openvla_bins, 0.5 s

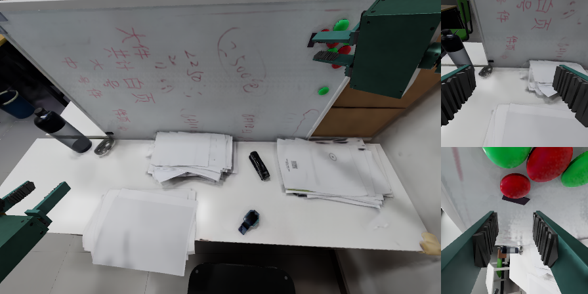R 220 -218 369, -60 -47 65, 44 48 75, 37. L -390 93 374, 7 -57 82, 100 0 -9, 80. Camera 634, -4 -53 -85

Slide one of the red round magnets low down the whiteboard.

130 124 127 128 128 128 114 128 128 128 128 128 128 255
